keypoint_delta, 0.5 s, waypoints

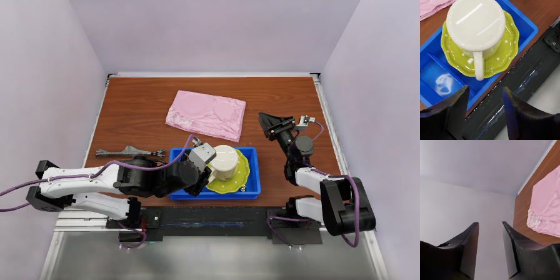R 197 728 526, -36 -13 92, 11 98 18, 31. L -28 702 281, 59 61 53, 69 -4 -72, 44. Camera 947, 0 86 51, 100 0 0

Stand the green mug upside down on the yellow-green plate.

R500500500501504501499496499 L494504499490514501482507505
